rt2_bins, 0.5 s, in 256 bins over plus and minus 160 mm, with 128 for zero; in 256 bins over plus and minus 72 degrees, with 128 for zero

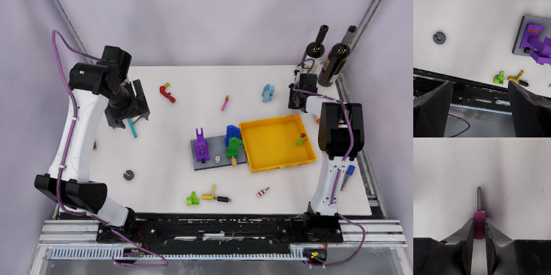R 532 -327 19, 71 -5 -71, -7 -100 0, 13. L 268 246 300, 35 2 -94, 32 -94 10, 62. Camera -170 12 970, 49 3 -87, 1 -100 -3

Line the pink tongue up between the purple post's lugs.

0 129 127 148 128 126 128 255 144 118 118 128 125 115 186
